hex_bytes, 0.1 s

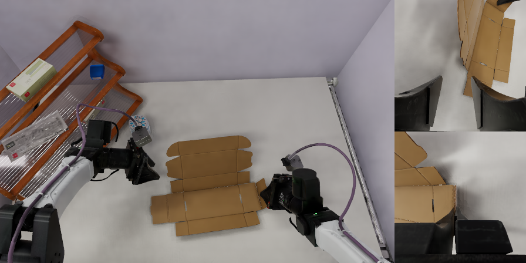R 217 886 249, -35 70 62, 92 37 10, 1. L -121 827 304, 87 48 15, 36 -38 -85, 53. Camera 918, 1 89 46, 100 -1 0

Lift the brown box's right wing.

800800800800800800FFF7F07ED8237E08127A4630
